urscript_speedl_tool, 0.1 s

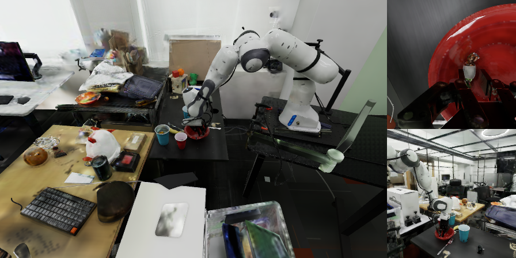R 57 904 1017, 26 96 -9, -89 28 35, 23. Camera 926, 0 64 76, 100 0 0

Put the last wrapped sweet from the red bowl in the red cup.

speedl(in_tool([0.000, 0.000, 0.000, -0.01, -0.05, 0.01]), a=5)
rq_move(182)
